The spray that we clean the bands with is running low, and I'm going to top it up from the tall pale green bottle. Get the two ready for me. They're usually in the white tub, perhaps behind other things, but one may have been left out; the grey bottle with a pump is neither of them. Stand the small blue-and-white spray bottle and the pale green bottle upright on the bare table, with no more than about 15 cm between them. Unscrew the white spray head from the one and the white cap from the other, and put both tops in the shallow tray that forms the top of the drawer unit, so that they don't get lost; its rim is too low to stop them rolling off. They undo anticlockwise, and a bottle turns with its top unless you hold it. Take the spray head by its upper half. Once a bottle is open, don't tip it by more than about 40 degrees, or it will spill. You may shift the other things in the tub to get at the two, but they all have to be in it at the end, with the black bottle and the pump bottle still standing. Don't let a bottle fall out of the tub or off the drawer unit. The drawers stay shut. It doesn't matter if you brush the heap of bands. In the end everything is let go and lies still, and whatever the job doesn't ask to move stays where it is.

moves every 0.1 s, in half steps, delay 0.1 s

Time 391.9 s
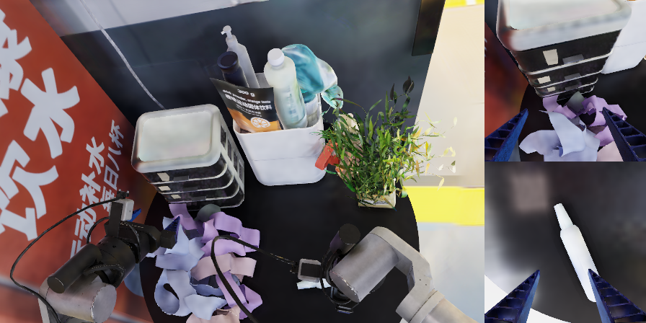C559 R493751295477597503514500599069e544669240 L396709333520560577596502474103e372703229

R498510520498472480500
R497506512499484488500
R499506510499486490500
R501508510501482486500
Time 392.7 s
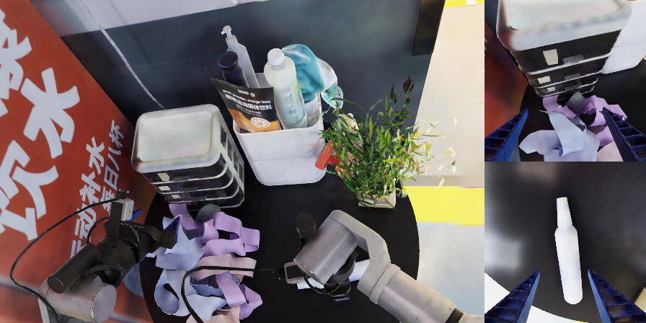C559 R493753300495600500488500599069e535669252 L396709333520560577596502474103e372703229

R497506510501486490500e484488525
R499504508501490492500e492484521
R502502502
hold
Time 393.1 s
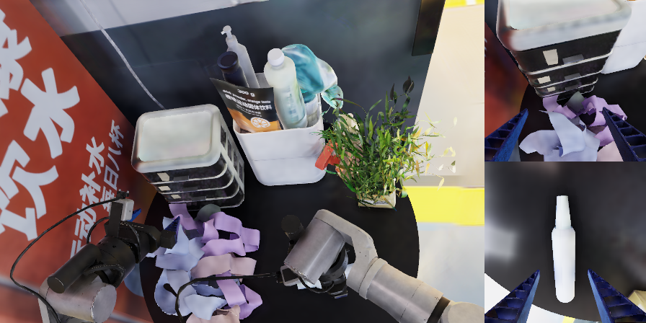C559 R492754301500600500480500598069e533668255 L396709333520560577596502474103e372703229

hold
hold
R500524502
R498548502
R498556496
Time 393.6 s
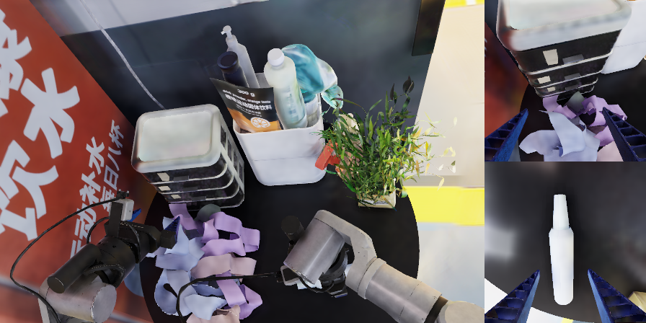C559 R492759302500600501480499598069e532670255 L396709333520560577596502474103e372703229

R500554496
R502540498
R502530496e495498506
R500514498500498500460e499492508
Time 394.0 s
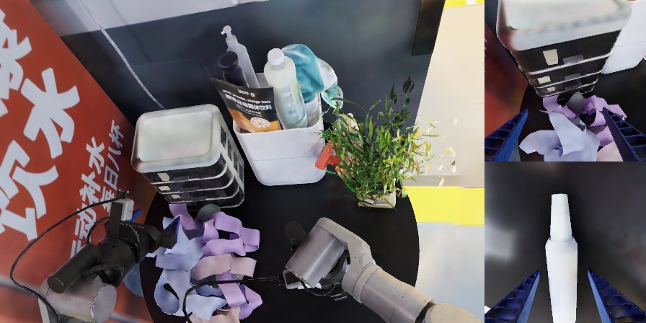C559 R491767301499600500481500598069e529673255 L396709333520560577596502474103e372703229

R504504500500498498460
R502500500500500500460
R500500500500500500462
R500500500500500500462
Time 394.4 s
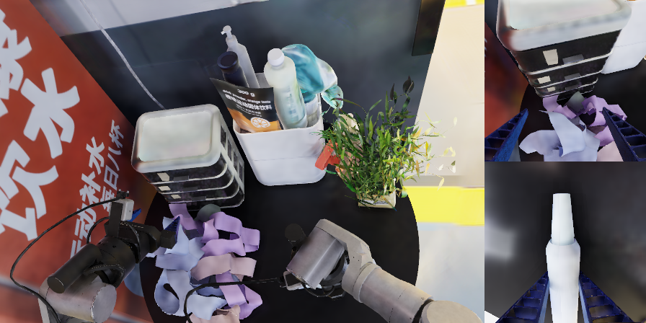C559 R492768301500600500480500598039e529672255 L396709333520560577596502474103e372703229

R500500500500500500462
R498478500498506504490
R494454500499510506490
R491446507501520512490
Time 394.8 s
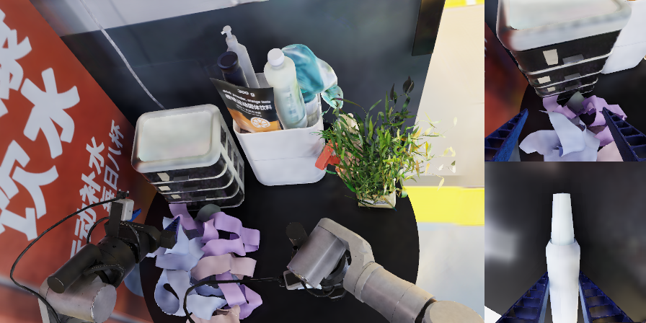C559 R492764301498600499484501599039e531671255 L396709333520560577596502474103e372703229

R483448507500526518490
R486462505500526518490
R488470505501524516490
R494484500501514510490
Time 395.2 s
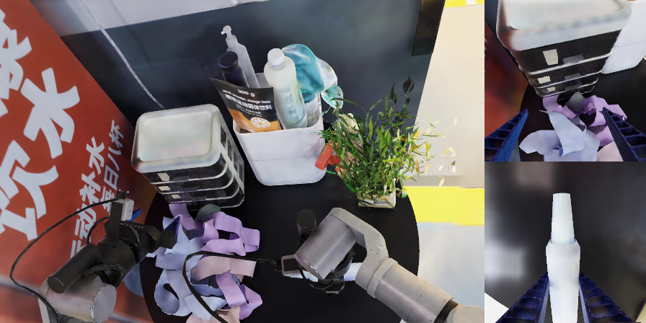C559 R489755301486599500503500600039e535668253 L396709333520560577596502474103e372703229

R496494502
hold
hold
hold
R490494503501508508490 L516498495496508500460
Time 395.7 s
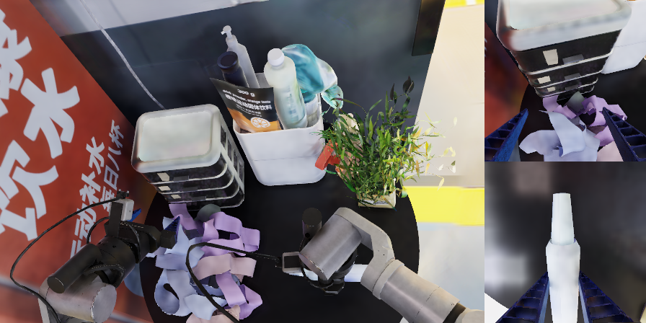C559 R489755302484599501504500600039e537668252 L396709333520560577596502474103e371703230

R482488503503516514490 L531494491492516503460
R480484504505522518490 L545490488488522505460e454482554
R476482502506526522490 L557488485486528505473e445474567
R476482504506526524490 L561488483485532509486
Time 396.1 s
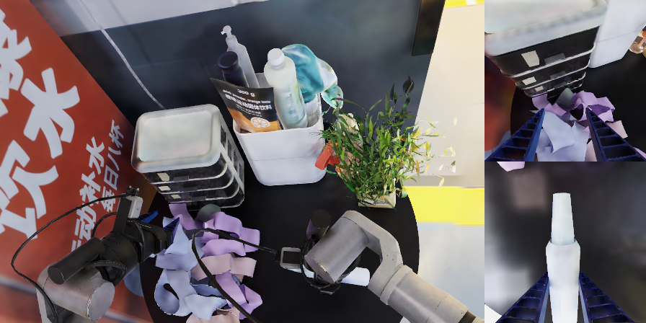C559 R484752302472596507520499598039e539668248 L405708330530567568591501459048e367700238

R476482504508524523490 L565488483485532509500
R476482504510524523490 L567488482487532509500e482466572
R478484504510524523490 L567490480489532509500e476460570
R478484504512524523490 L562494479489532511500
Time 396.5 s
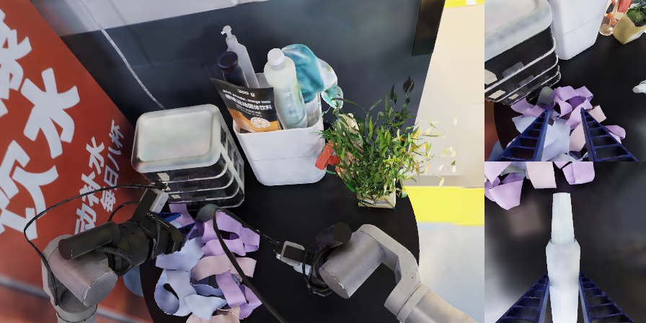C559 R479748303458589520539498592039e544670239 L419706325540575552579501438044e364693253

R478484504512522523490 L564494479489532511500
R476484502512520523490 L564494479489534511500e505456566
R478484504514522523490 L566494476489536511500e502450566
R478486502516522523490 L558496479493534513500
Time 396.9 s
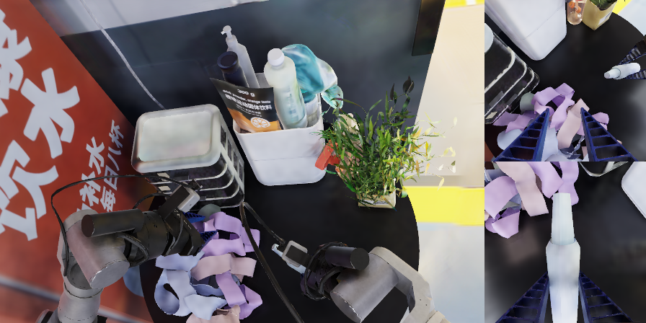C559 R474745305448578536554497584039e546673229 L433704320545582534561500420044e366686266

R480486502516520523490 L560498477493534513500
R476486502516520525490 L556502477493532513500e520454550
R478486504518520523490e478538434 L552502478493532513500e514448549
R478488502520520522490 L543504482495532512500
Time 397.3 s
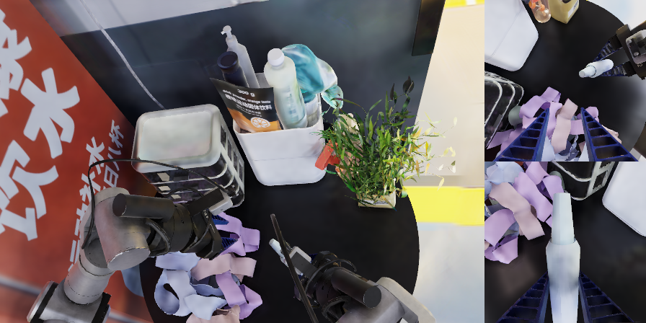C559 R469742306443563553566496575039e544679216 L445704315544588519539500408044e371677276

R478488504520520522490 L543504482497532512500
R480490502520518522490 L539508481497528514500e527454534
R480490504522518522490 L533508481495528514500e521448534
R484496503522518520490 L523510490497528516500
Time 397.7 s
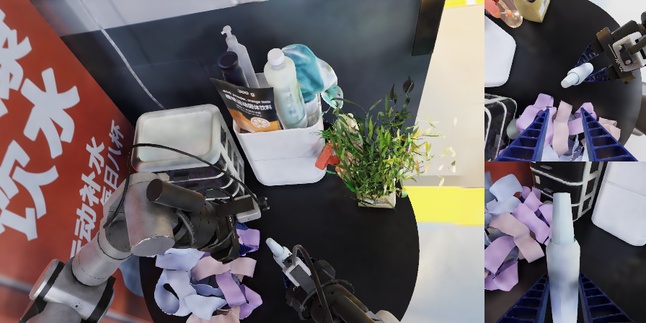C559 R465739307443543570577497564039e537686204 L453706311539592507517500401044e377669282

R484496503522518520490 L521510490499526514500
R482498501522516518490 L519510486499524516500
R480502500522516518490 L515510489499524516500e528448522
R482504500521514516490 L511510491499524516500e524442522
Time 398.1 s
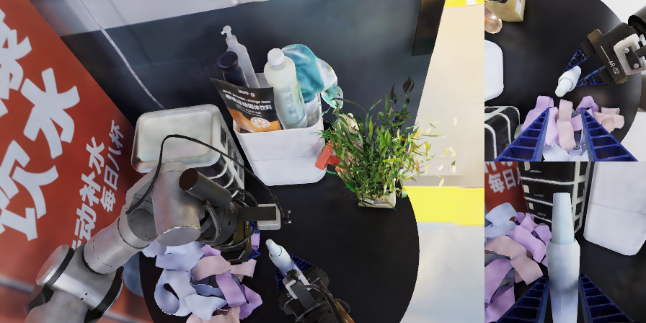C559 R461737309448521583585499553039e528692197 L458707307529596499497499400044e384662286

R484508499519512512490 L504510500504522520500
R488510501517508511490 L508510495503522518500
R488510501515506509490 L505510494501520518500
R490518501513504507490 L502512498501518518500e529456508
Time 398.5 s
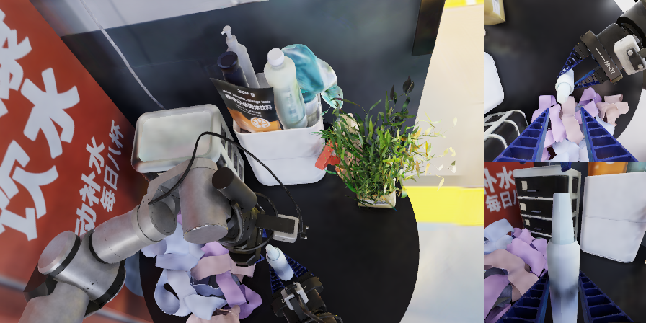C559 R459738309454505588588499547039e522695198 L459710307516599497481500402044e390654289

R490522499508504505490 L502510498503516514500e521452508
R494520500 L497506506505510512500
R494514500 L498508502503510510500
R496508500 L500508498503510510500
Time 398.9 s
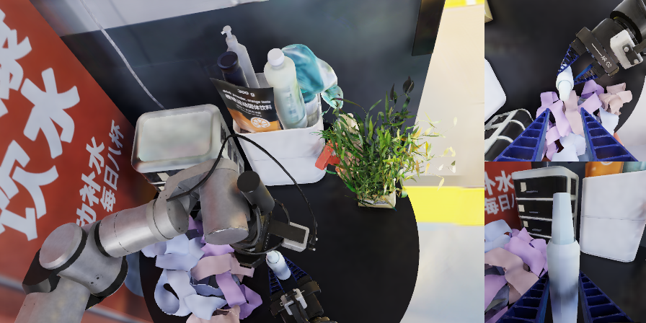C559 R458742309455501589589500545039e518697200 L459711306508600498471500404044e395647290

R496510500502500502490 L498508500503510510500e516470503
R496504500 L500508500503508508500e512466503
L497510506505504508500
L498512502502504506500
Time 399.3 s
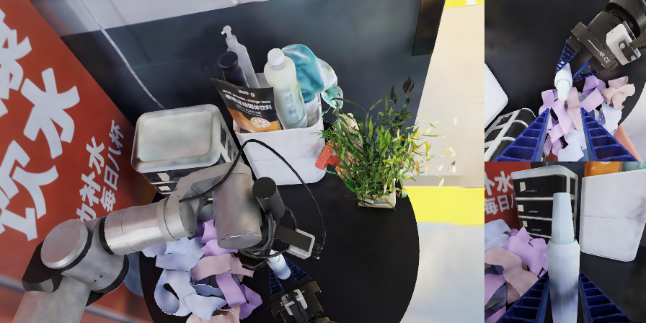C559 R458743309456500590590500544039e518698201 L459713306502600499466500406044e398644290

L500506502
Le502488502
Le500488502
L496500502
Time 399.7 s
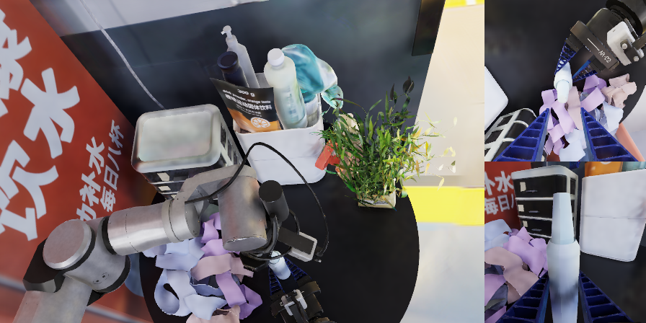C559 R458743309456500590590500544039e518698201 L459714306500600500465500406044e399643290

hold
hold
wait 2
L502522502
L502540502
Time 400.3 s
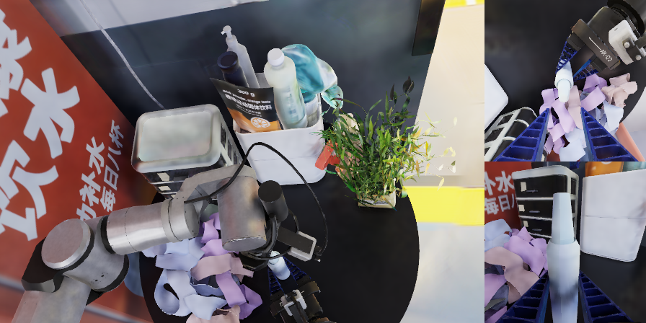C559 R458743309455500589589500545039e518698201 L459715307501600500465500406044e399643290

L498534500
L500526500
L502526500
L500526498e502500500
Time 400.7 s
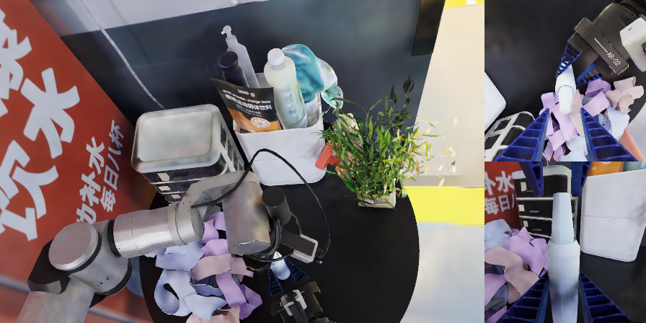C559 R458743309455500589589500545039e518698201 L460722307500600500465500406044e400646289

L498522500e502496500
L496510504
L498502502500500502460
L500500500500500500460
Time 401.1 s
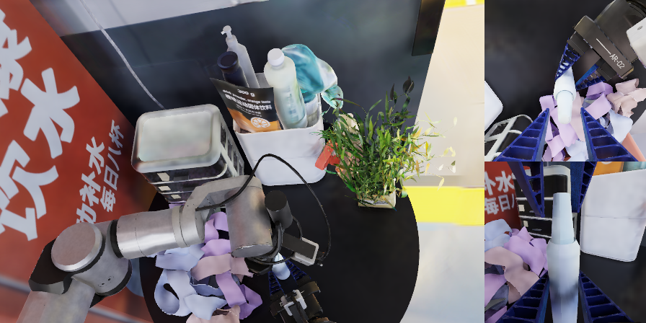C559 R458743309455500589589500545039e518698201 L459724307500600500465500406030e400646289

L500500498500500500470
L500500500500500500483
L500500500500500500483
L500500500500500500483
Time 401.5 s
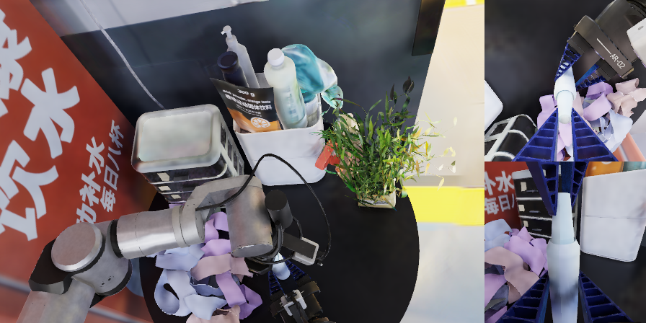C559 R458743309455500589589500545039e518698201 L459724307500600500465500406017e400646289

L500500500500454500490
L500498500500406500490
L500498500500396500490
L500498500500396500490
L500496500500394500490
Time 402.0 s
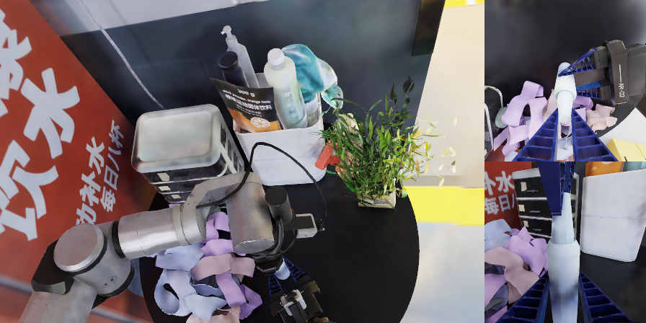C559 R458743309455500589589500545039e518698201 L459724307500600500540500408017e401647289

L500496500500394500490
L500496500500396500490
L500498502500396500490
L500496502500426498490
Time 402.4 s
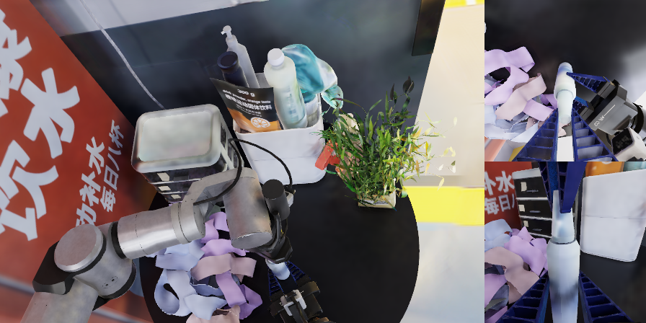C559 R458743309455500589589500545039e518698201 L459723307499600500594501466017e400648289

L500494500500456498490
L500490500500480500490
L500484500
L500488502
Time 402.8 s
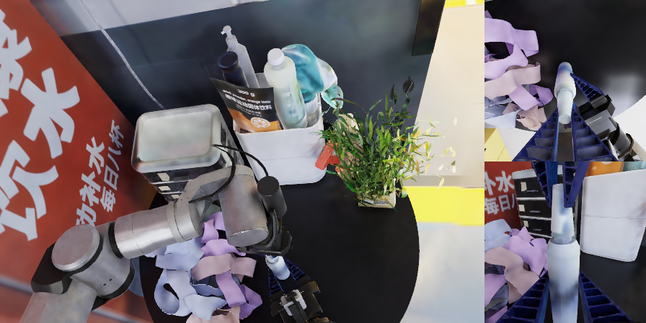C559 R458743309455500589589500545039e518698201 L459722307500600500599500485017e399648289

L500496502
hold
hold
L498474502
L495450506
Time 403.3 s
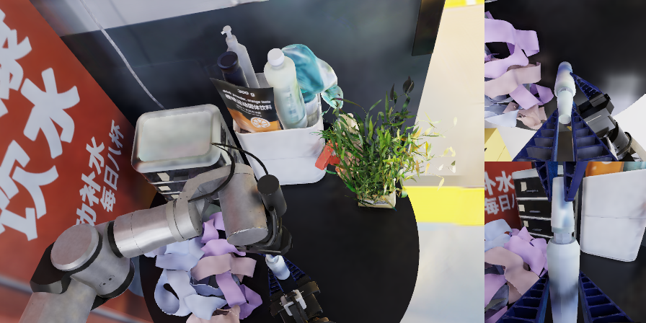C559 R457743309455500589589500545039e518698201 L459720307500600500599500485017e399646289

R502500498500500500531 L484444521
R504500498500500500531 L473450532
R503500494500500500526 L465454541e477458508
R501500494500500500506 L463458543e477456508
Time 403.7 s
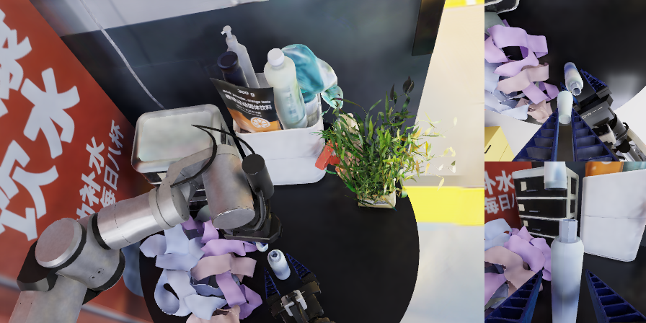C559 R458743309455500589589500545068e519697200 L454709312500600499599500484017e396641291

R512490473 L460462548
R522478452 L462466545
R530466455500492500500 L461464543
R534452469500486502500 L459464544502498500490
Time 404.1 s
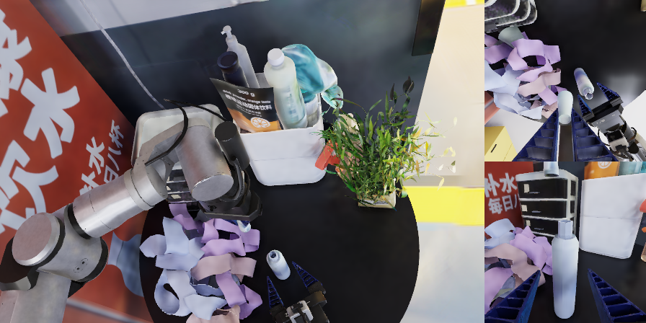C559 R463740301453500588588500547068e525693197 L446701322500600500599500484017e392634291

R531442489502482502500 L460464546e482464501
R526440500502480502500 L459466544e484464499
R525436516502482500492 L456466548504498500490
R522438520502482500492 L455468544504498500490
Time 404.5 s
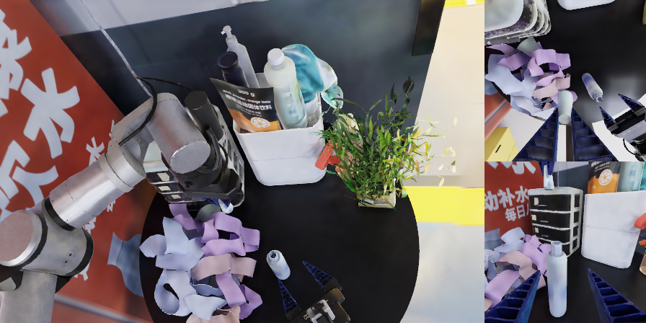C559 R470728301442500582582500558065e539683199 L438694331500600502599500484017e389628291

R518438529502484502495 L455468542504498500490
R519440533502488502500 L455468542504498500490
R513442537500490500500 L452472544506498500490
R511446541500492500500 L452474544508498499490
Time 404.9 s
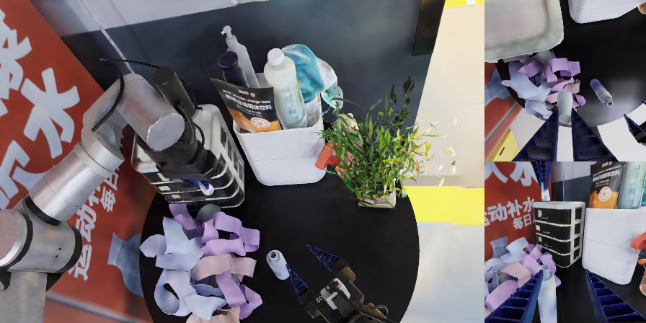C559 R474717307435500576576500565060e549674207 L428688340500600505599500485017e386624291

R510444547 L450478544510498499490e470478497
R510448549 L450482544512498497490e466478497
R506448552 L444492545514498499490
R506448552 L450498544512498499490
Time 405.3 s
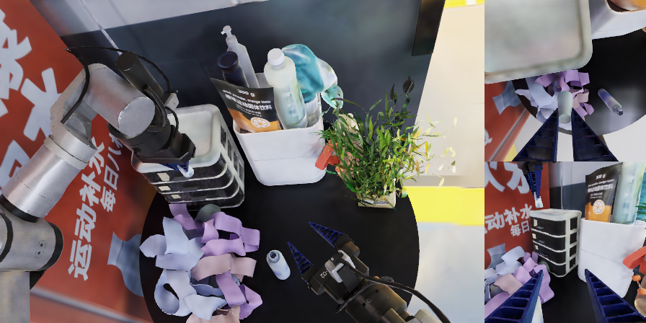C559 R477707317434499575575500566060e552669214 L417684349502599514599500486017e380622291

R504450554502504500500 L450504544512498499490
R502450554e498498520 L448504549512496499490
R500450552500504500500 L448508547510496499490
R503448556500506500500 L452508548510496499490
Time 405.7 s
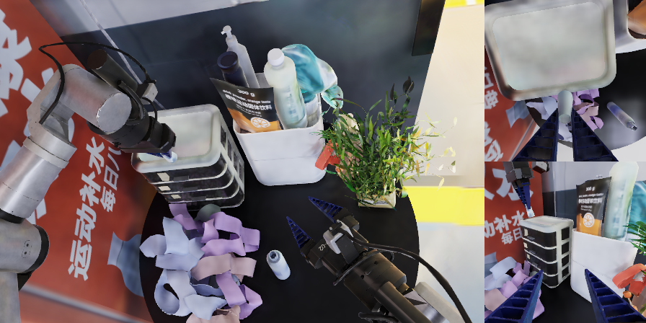C559 R478698328436500577577500564060e553667220 L407684359503598522599500487017e375622290

R501448554500508500500 L450512548510496499490
R501448554500508500500 L456516546510496499490
R500448552500508500500 L472528524
R500448552500508500500 L491536507
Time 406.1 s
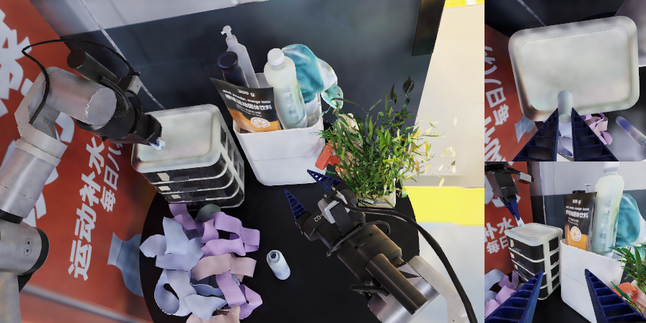C559 R479688340441502581581500559060e551667225 L399687367503596528599500489017e374624291

R500446550500508500500 L498524498498500500520
R502444552500508500500 L500506498500500500520
R502444550500508500500 L500498498500500500516
R504446550500508500500 L500498498
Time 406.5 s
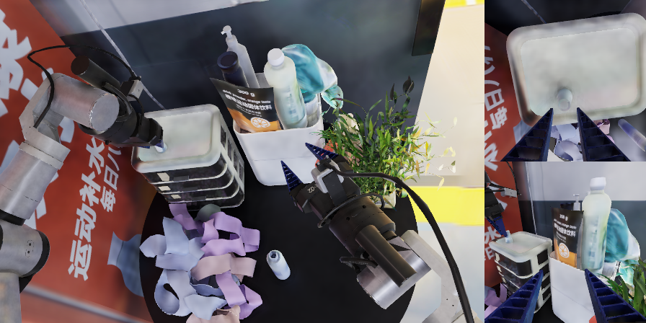C559 R480678350446503584584500554060e549668231 L399690367503596528599500489036e373625291

R506444548498508500500 L499476492
R506442548498508498500 L499454486
R506440546500508498500 L501444486
R508440544498508500500 L501446486
